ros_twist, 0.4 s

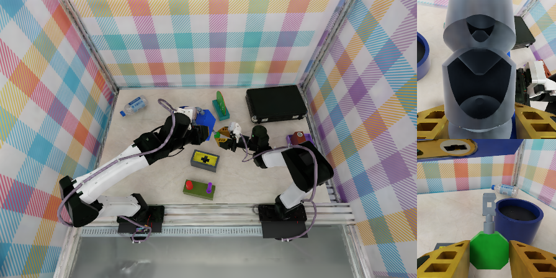R 302 -37 172, 34 94 -9, 94 -34 4, 33. L 261 38 289, 64 -52 -57, -32 -85 41, 40. Camera -172 1 967, 50 1 -87, -1 -100 -1

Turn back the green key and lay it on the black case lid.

right_twist: {linear: {x: 0.080, y: -0.045, z: -0.033}, angular: {x: -0.24, y: 0.25, z: -0.24}}
right_gripper: {position: 0.000}
left_twist: {linear: {x: 0.000, y: -0.001, z: 0.002}, angular: {x: 0.00, y: 0.00, z: -0.01}}
left_gripper: {position: 0.000}
